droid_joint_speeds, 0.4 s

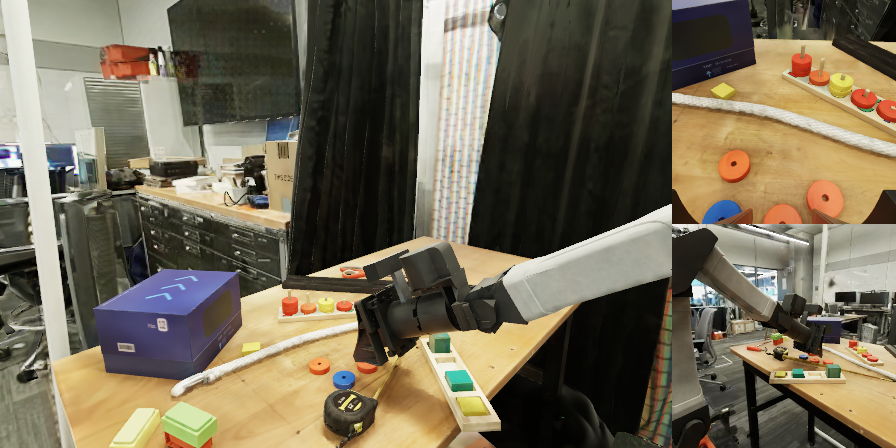R joints 9 89 55 7 4 2, 446 60 34, 89 7 -45, 8 -100 -1, 51. Camera 67 476 393, 72 -66 -23, -68 -73 -2

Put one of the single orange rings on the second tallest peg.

[0.00, 0.03, 0.00, 0.01, -0.01, -0.01, 0.32]
